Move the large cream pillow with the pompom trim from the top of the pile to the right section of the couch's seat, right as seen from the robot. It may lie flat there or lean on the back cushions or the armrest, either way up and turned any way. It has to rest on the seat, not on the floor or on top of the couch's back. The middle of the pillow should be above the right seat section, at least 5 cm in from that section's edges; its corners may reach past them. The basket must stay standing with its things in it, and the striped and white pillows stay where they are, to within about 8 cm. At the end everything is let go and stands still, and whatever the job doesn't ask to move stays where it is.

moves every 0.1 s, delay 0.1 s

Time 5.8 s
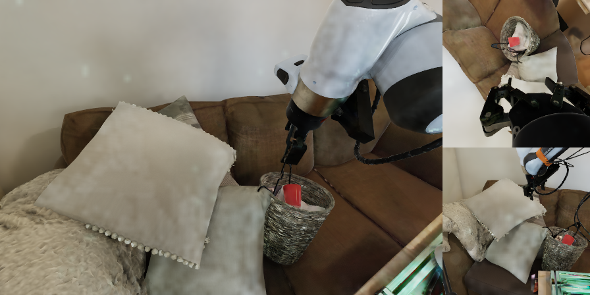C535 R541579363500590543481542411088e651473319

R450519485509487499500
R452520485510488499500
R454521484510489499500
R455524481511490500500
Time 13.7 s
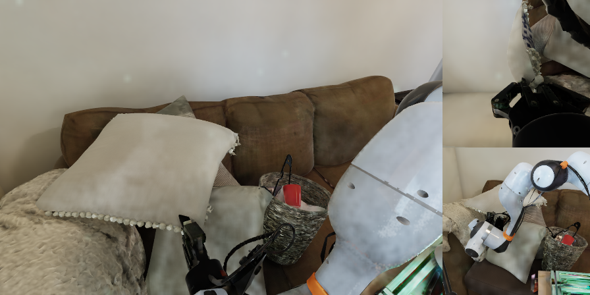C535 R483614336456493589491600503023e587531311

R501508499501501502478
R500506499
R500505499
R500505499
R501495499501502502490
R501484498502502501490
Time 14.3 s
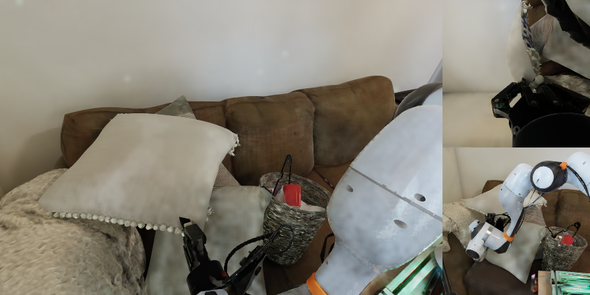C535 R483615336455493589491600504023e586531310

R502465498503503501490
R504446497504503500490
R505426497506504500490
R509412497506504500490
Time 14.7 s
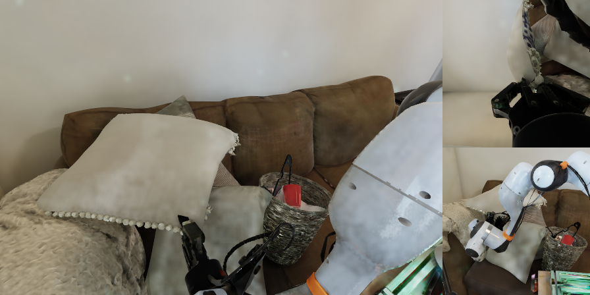C535 R482609335456492589492600505023e588528310

R512426499506504500490
R518425500506504500490
R521423501507504500490
R525417501508504500490
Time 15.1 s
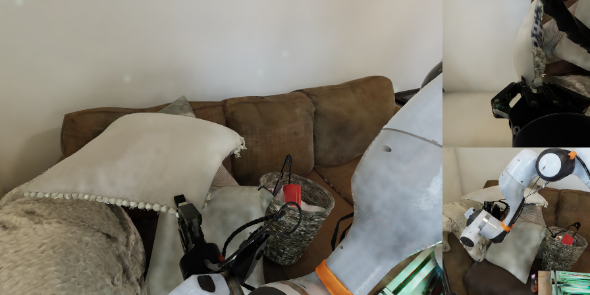C535 R482595334458492590493600506024e591519310

R523429501508504500490
R528425500508504501490
R537425500508505501490
R545422500508506501490
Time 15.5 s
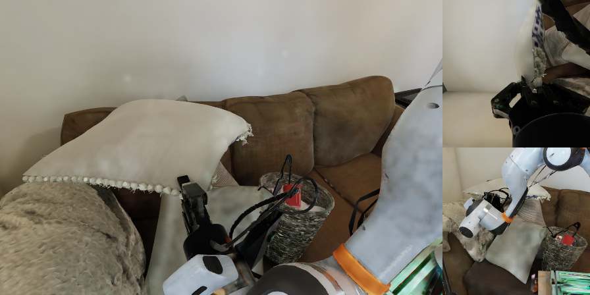C535 R486579334459491591494600507024e597509311

R540434500507505501490
R538438501507505501490
R536443501507504501490
R530453502507504501490
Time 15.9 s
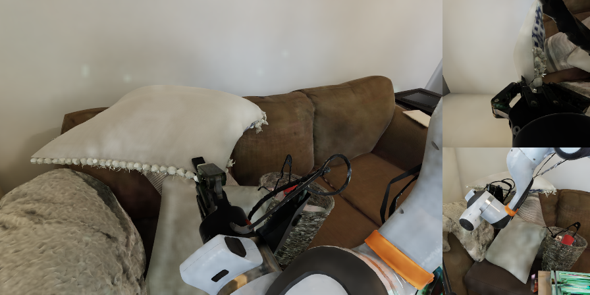C535 R493568334462490592495600508024e603500312

R524461501506504501490
R518467500506503502490
R514471500506503502490
R513472500506503502490
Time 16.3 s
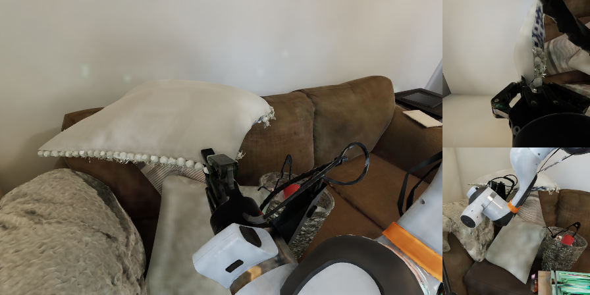C535 R496565334462490592495600508024e606497312

R512472500506503502490
R511473499506502501490
R508479499504501501490
R505488500
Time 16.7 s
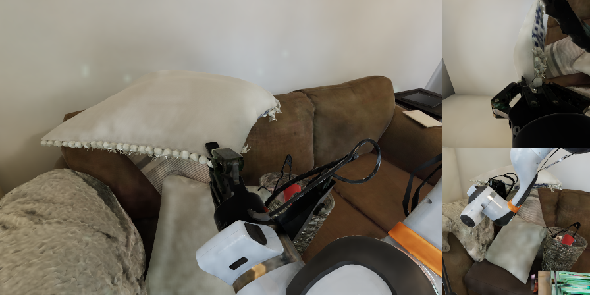C535 R499559334465486593494599513024e608496312

R501496501
R499502501
R497504501
R497504501
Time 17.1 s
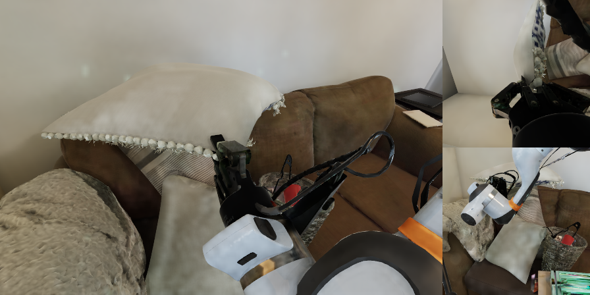C535 R500557334465485592494599514024e609494312

R496503501
R496503501
R496503500
R506503507500502500490
R516503513499505500490
R529503520498507501490
R541502525498510501490
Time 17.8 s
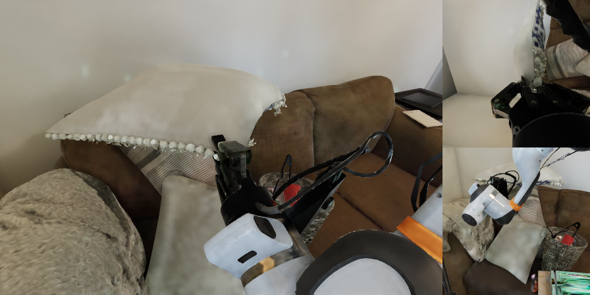C535 R502558337467485593495599514024e609494312

R548500526497511502490
R552496526497511502490
R554494526497510502490
R555493526497510502490
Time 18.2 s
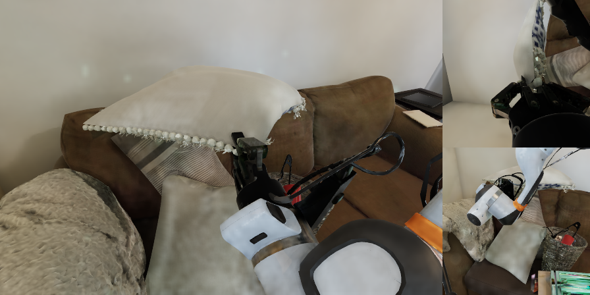C535 R513560344477486596496599513024e612492314

R556494526497510502490
R556495526497511502490
R555495526497511502490
R555495525497511502490
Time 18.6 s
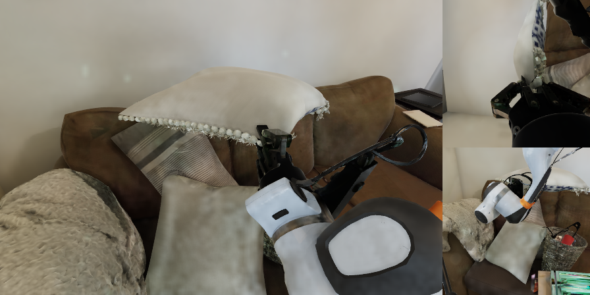C535 R526560352487489598497599511024e617488316

R555495525497511502490
R555495525497511502490
R556494525498511502490
R556494525498511502490
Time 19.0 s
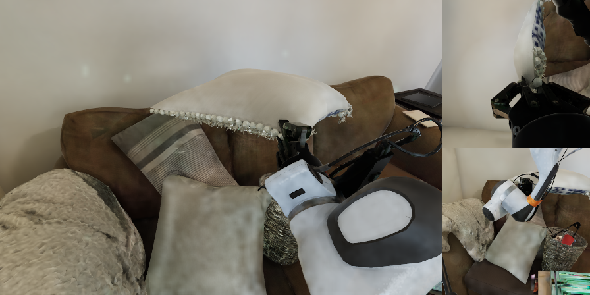C535 R539560360497491600498600509024e622484318

R556494525498511502490
R556494525498511502490
R556494525498511503490
R555494524497511503490
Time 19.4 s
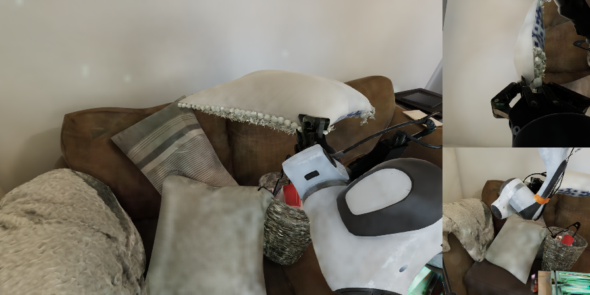C535 R552560368507492599499600508024e627481321

R555495524497511503490
R555496523497511503490
R554497523496511503490
R554497523496511503490
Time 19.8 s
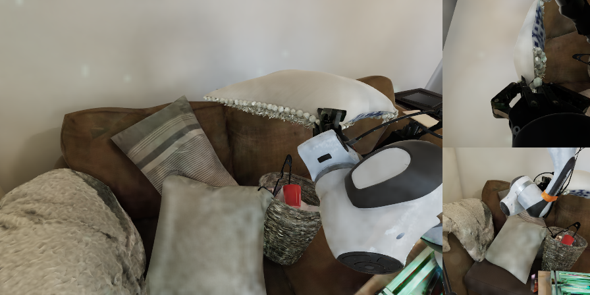C535 R565560376517493598500600507024e633478322

R554497523496511503490
R554497523496511503490
R554497522496511503490
R554498522497511503490
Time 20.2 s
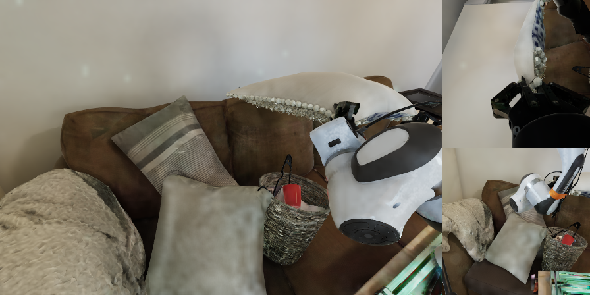C535 R577560383526495596500600505024e638476324

R553498521497511503490
R553498521497511504490
R553499520497511504490
R553499519497511504490
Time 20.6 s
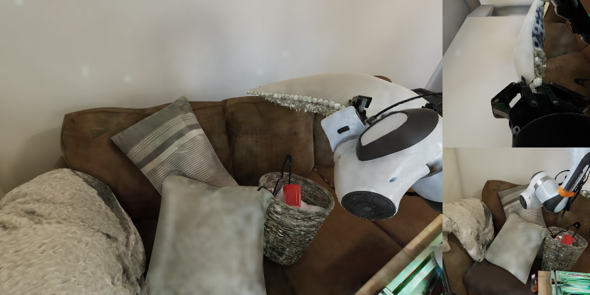C535 R592560392537497593500600503024e645474326

R553499519497511504490
R553500518497511504490
R552501517497512504490
R552503517497512505490
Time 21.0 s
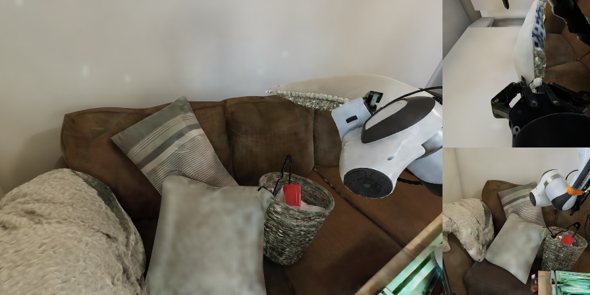C535 R605561399546500589500600500024e651473327

R551504516497512505490
R551505516497512505490
R550506515497512505490
R549506515497511505490
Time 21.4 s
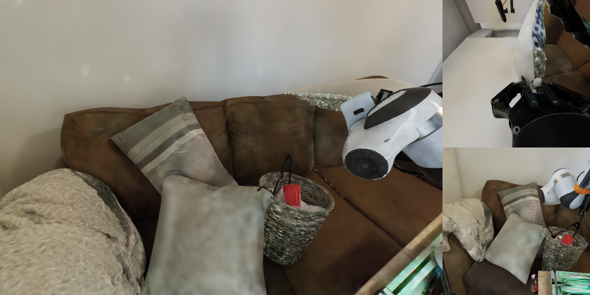C535 R619564406557504582498600497024e656472328

R547507516498511506490
R546508516499510506490
R545508517499510506490
R544508517499510505490
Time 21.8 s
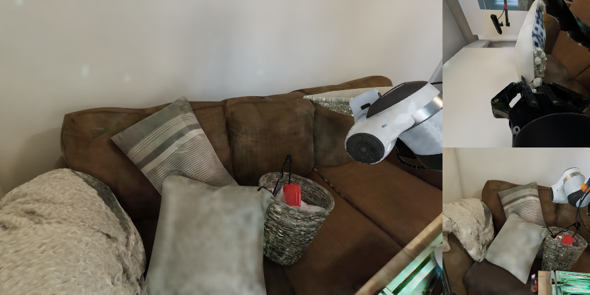C535 R632568410565508575495600493024e659472329

R543510517499510505490
R543512516500510506490
R542513515500510506490
R541515514500510506490
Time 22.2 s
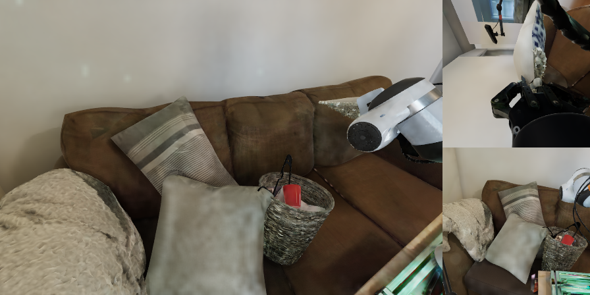C535 R647574416574514566490599490024e661472331

R540517514500510505490
R539519514500510505490
R538521514500510505490
R537524513501510505490
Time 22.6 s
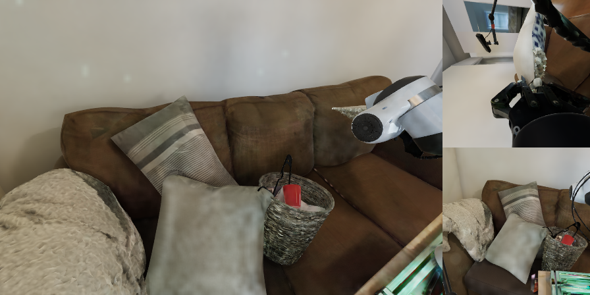C535 R659580419579521557483598488024e662472333

R536526513501511504490
R535529513501511504490
R535530514500511503490
R534530516500511503490
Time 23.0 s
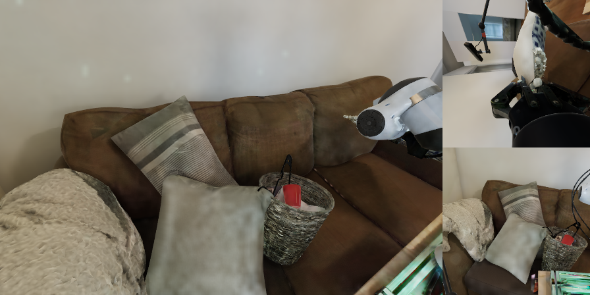C535 R671589421583528548476596486024e660473337

R534529519501512503490
R534529520501512504490
R534530520501512504490
R530533521502513504490
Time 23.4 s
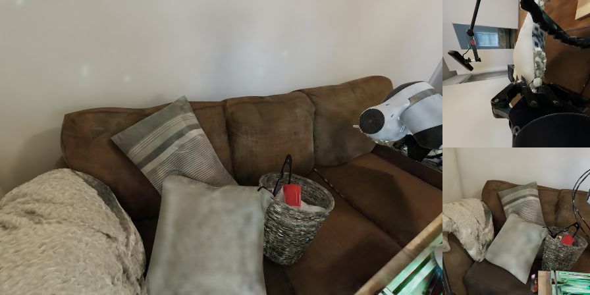C535 R681599424586534538469594486024e656475344

R527536522502515504490
R524538523503515504490
R514543524504517505490
R505547523506519506490
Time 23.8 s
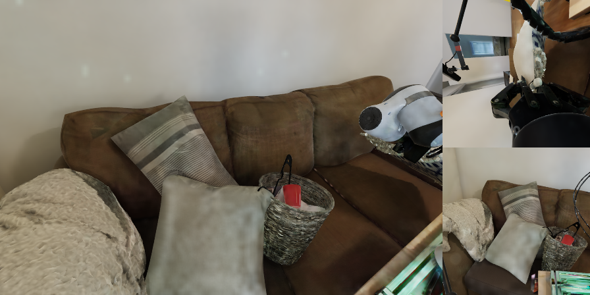C535 R689609428587541528461591489025e649479354

R498548522506520507490
R487547522508519507490
R479546521509519507490
R473544520509518506490
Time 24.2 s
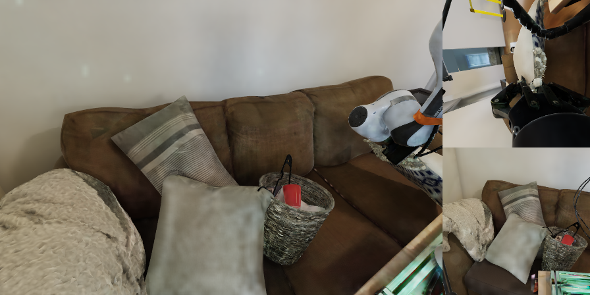C535 R688622432587547516452588499025e641486365

R470544521509517506490
R468546521510517507490
R466547523511517508490
R467549526510516508490
